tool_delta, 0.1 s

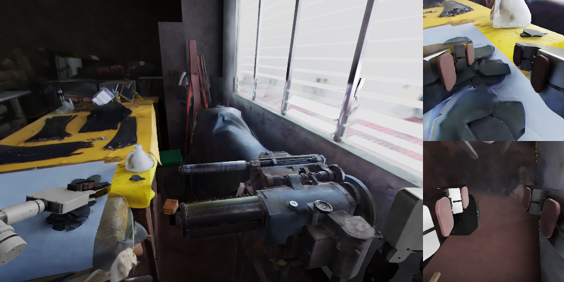R 446 522 314, 0 100 0, 100 0 -5, 101. L -538 566 812, 14 36 92, 97 11 -20, 78. Base. Head 0 23. Camera 599, 0 38 92, 100 1 0

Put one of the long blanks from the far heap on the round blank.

R500500500500500500500 L498506501499501500499
